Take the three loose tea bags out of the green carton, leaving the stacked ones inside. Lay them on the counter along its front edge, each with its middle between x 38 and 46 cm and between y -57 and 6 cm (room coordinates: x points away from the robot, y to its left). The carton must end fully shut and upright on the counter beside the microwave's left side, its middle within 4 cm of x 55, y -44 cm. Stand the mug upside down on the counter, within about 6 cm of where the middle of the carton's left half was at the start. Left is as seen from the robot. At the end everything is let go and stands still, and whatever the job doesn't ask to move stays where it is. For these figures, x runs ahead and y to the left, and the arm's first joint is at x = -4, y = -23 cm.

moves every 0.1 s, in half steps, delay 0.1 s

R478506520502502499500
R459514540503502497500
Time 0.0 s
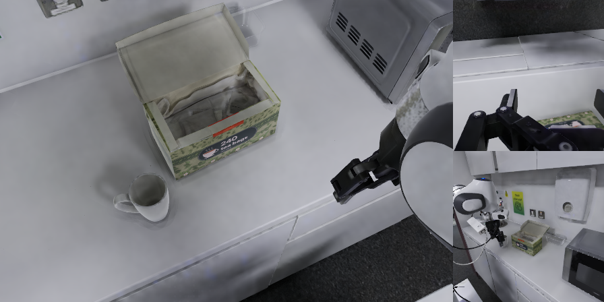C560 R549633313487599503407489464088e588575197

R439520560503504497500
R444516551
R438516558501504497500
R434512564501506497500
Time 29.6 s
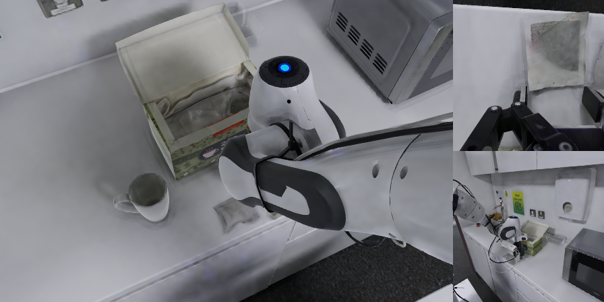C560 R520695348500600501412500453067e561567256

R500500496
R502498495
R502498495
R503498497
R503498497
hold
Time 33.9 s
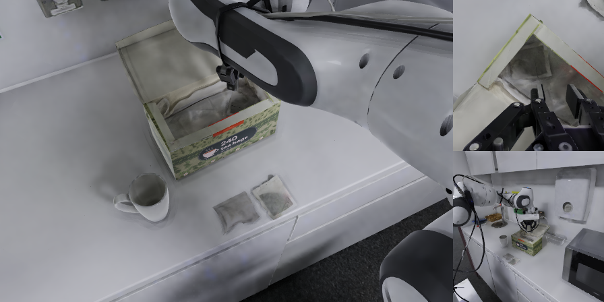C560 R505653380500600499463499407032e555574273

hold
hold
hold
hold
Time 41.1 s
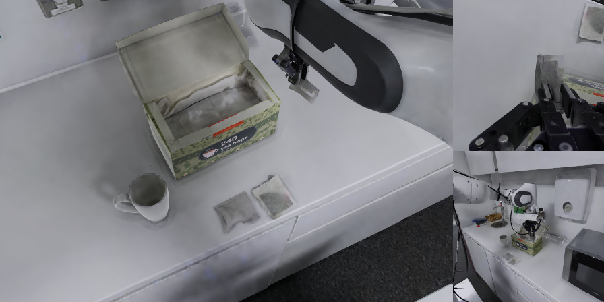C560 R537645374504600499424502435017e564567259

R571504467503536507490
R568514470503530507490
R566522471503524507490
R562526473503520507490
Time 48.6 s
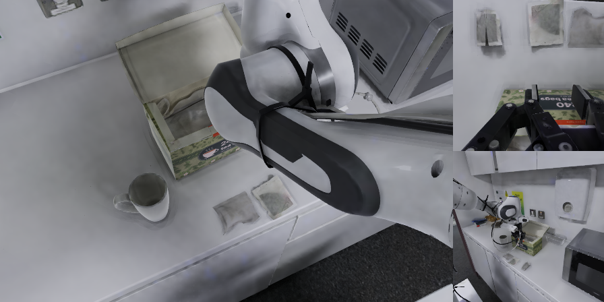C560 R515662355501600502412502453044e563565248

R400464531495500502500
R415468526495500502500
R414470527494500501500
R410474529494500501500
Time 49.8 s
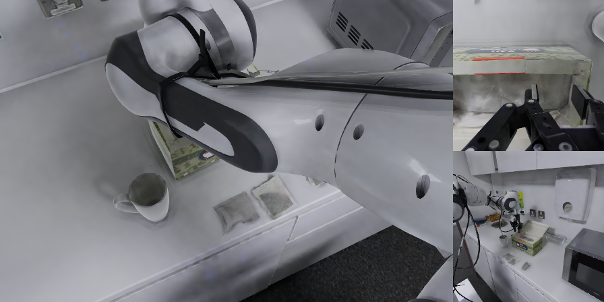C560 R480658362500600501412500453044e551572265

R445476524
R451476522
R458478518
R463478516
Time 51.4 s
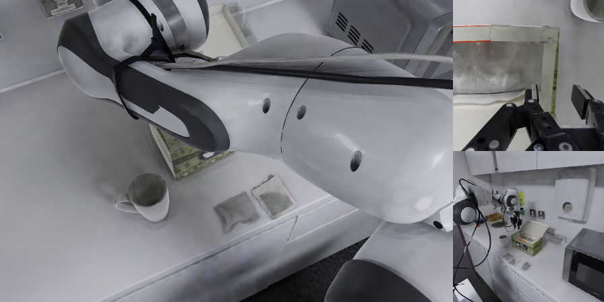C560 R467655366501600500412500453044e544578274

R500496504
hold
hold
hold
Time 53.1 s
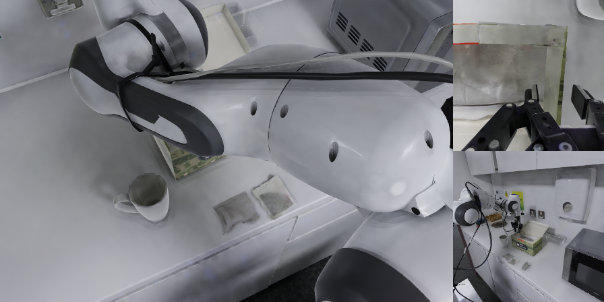C560 R467670366501600498412500453044e542581276

R499530503
R499512503
R500502504
R500500504503502503460
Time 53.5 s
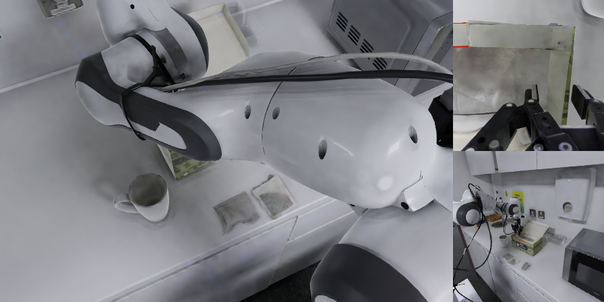C560 R467673366501600498412500453044e542581277

R500502504503502503460
R501502502503502501460
R502502499503502501469
R504500498502500499478
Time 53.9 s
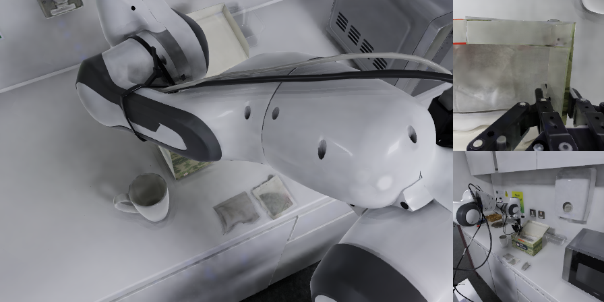C560 R466674366500600499412500453020e542581277

R504498498502500499481
R504498498500500500481
R504498498500500500481
R504498498
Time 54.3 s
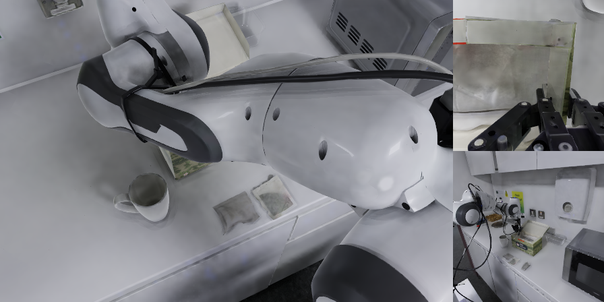C560 R466674366500600500412500453020e542581277

R504498498
R503498497
hold
R501480497
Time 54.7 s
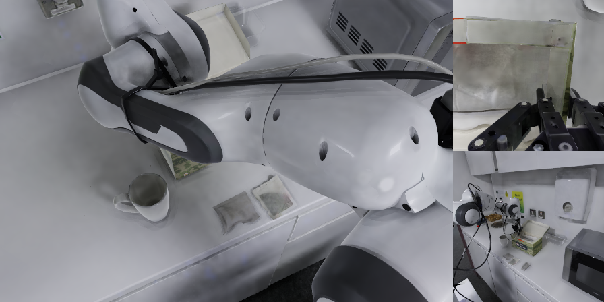C560 R467674366500600500412500453020e542581276

R501460497
R520448502
R540436507
R564442511498502501490
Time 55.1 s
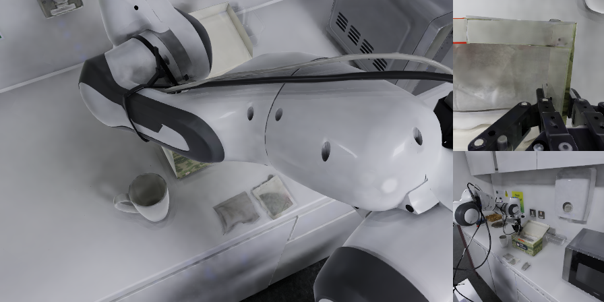C560 R469671367501600500411501454020e543580276

R583454514
R584468511
R587476510
R585480511497496503490
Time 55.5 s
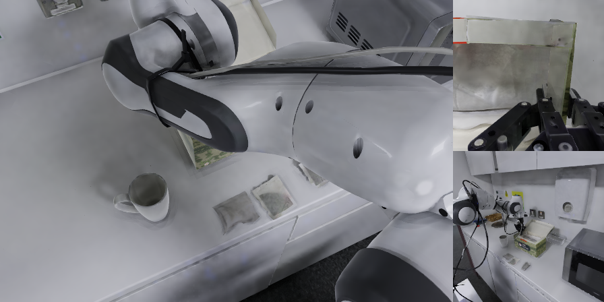C560 R482668371502600500410502457020e547577273

R574480509499494503490
R575478513500494504490
R576478515501494506490
R571478517502494505490
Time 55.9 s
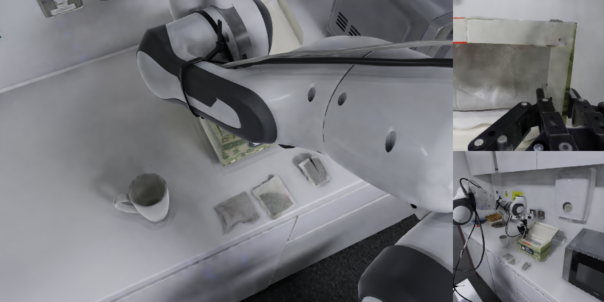C560 R496668373503600499409502458020e551575272

R574478520502496505490
R574478520502496505490
R567478519502494505490
R571478522502494505490
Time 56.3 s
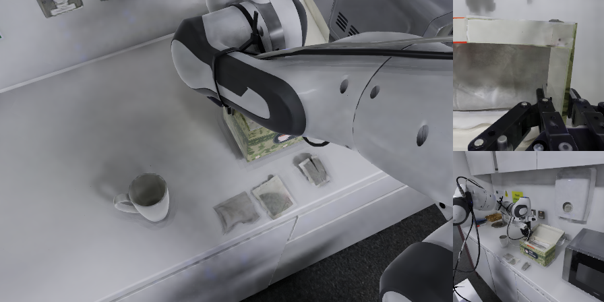C560 R509668375503600498408502460020e555573270

R573478523502494505490
R567478523502494505490
R565478524503494507490
R558480523505494507490
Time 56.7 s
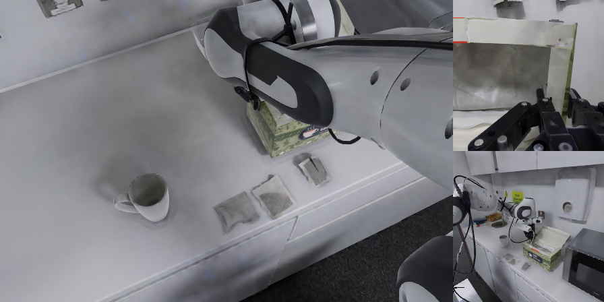C560 R520668378503600498408502460020e558572269

R549480522505494507490
R539482520504494505490
R522480516504492505490
R506488515504492505490
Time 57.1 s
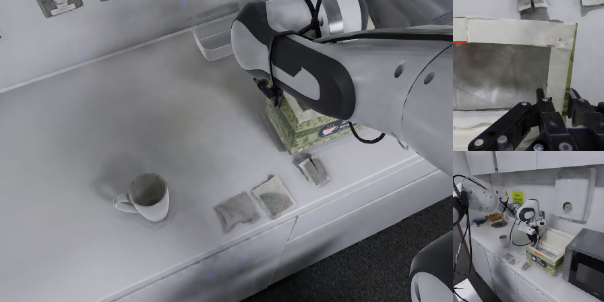C560 R531669380502600498408501461020e560572269

R495494513504492505490
R490498511502492505490
R490494511502492505490
R489496514504492505490
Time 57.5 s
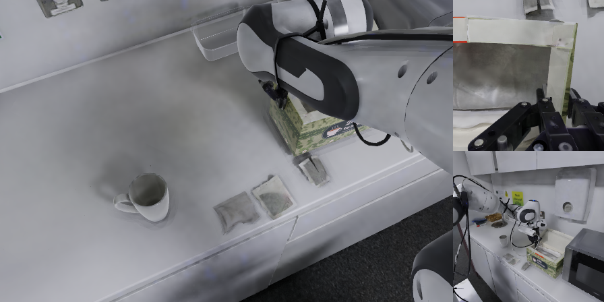C560 R532671379502600498408501461020e560571269

R488498516504492505490
R488500518504492505490
R488502518504492505490
R488498518504492505490
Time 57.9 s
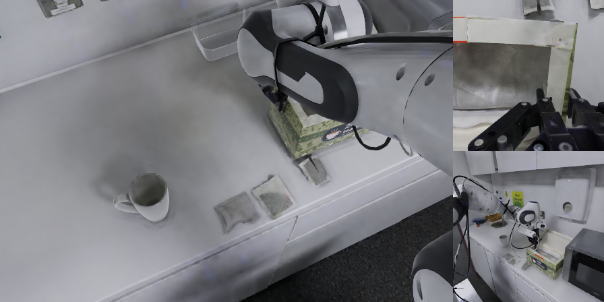C560 R532673379502600498408501461020e560571269

R486494519504492505490
R487488521504492505490
R487488521502494505490
R486488519502494505490
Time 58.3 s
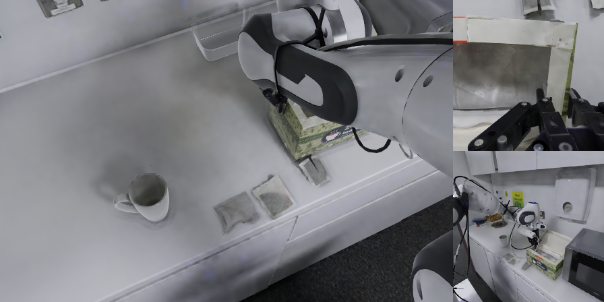C560 R532673379502600498408501461020e560571269

R486488519502494505490
R488488518502494504490
R489490516
R490494513
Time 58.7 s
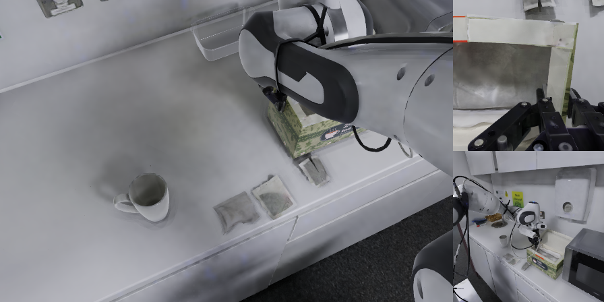C560 R531672380500600500409500459020e561572269

R495498509
R498502505
hold
hold
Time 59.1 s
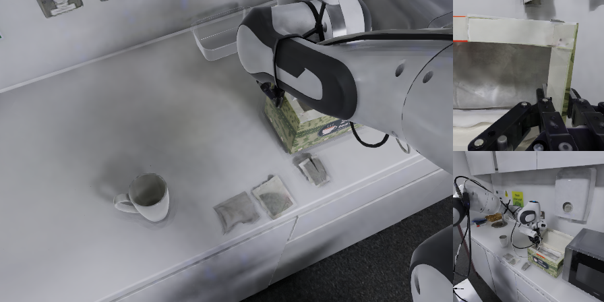C560 R530672382500600500409500458020e560572270

R502500495
R502498495
R502496495
R500496496
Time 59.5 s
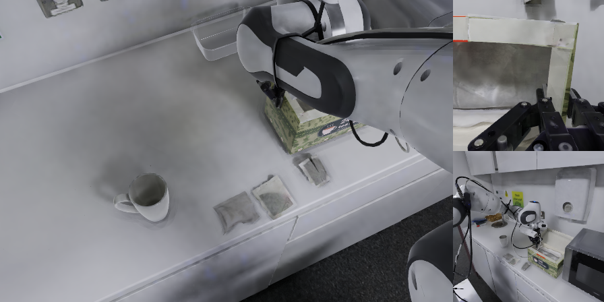C560 R530672382500600499409500458020e560572271

R501498497
hold
hold
R501498497502500499525
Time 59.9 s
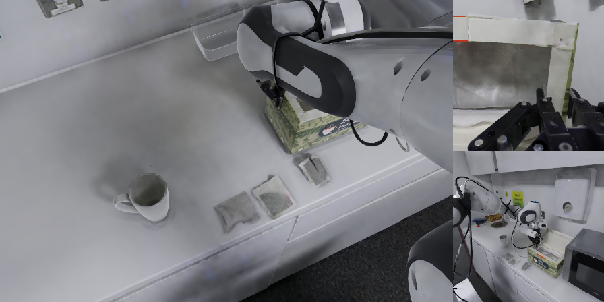C560 R530672382500600499409500458020e560572271

R501498497502500499525
R501498497502500499525
R502502495500500500516
R503510492499500498507
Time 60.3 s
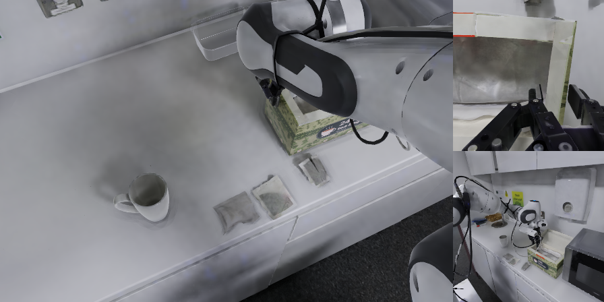C560 R530670382500600500409500458045e560572270

R503514492
R503514492
R502510495
R501506497
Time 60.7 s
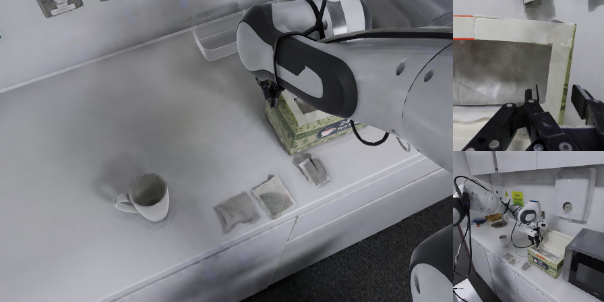C560 R530672381500600499409500458044e560572270

hold
hold
hold
hold
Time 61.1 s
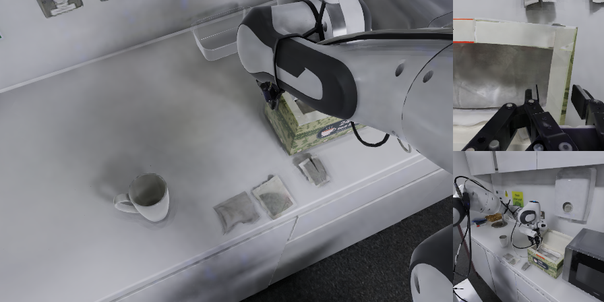C560 R530672381501600500409500458044e560572270

hold
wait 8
R498456501
R496410502
R482410504505500487490
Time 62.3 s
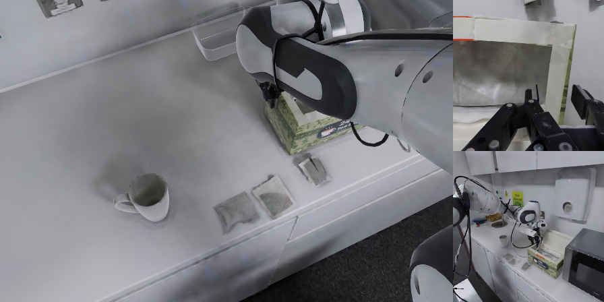C560 R530669382500600501409501458044e560572269

R469426503509502472490
R453460503514502461484
R441490504515504454491
R439502509514504452483
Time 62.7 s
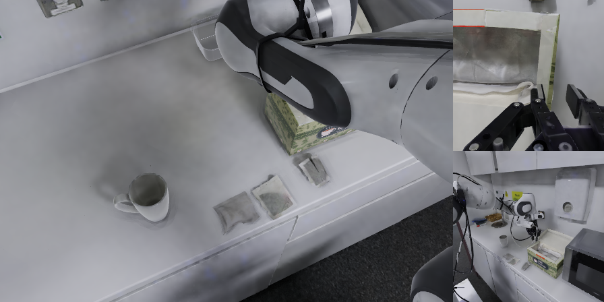C560 R525659382517598510411519460024e557571267

R442508517516506452490
R446512526516506452482
R450514531516506452490
R454522540516506452487
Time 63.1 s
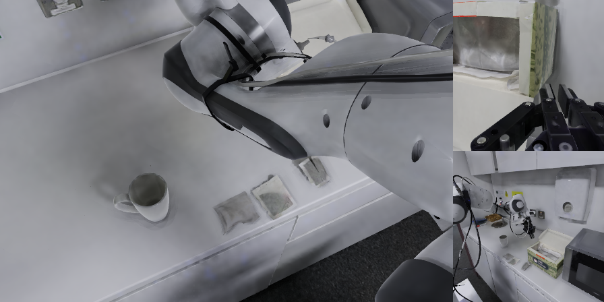C560 R516660383540590520418545464004e550574270

R457530547516508452500
R467544558515508450500
R476556570517506449500
R482566578517506449500
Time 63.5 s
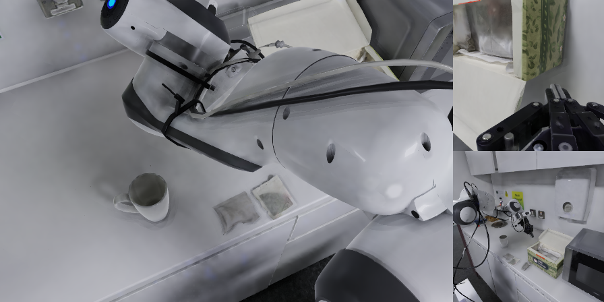C560 R511664388560575528431566471000e540583277

R485572581517506449500
R496568580517506449500
R505562581516506452500
R532540573511508465500
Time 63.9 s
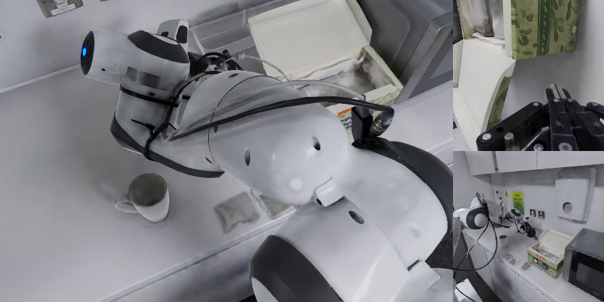C560 R510674398576555535450584478000e529596285

R558520567506508480500
R578502560502508490500
R562466552498506496500
R536444548
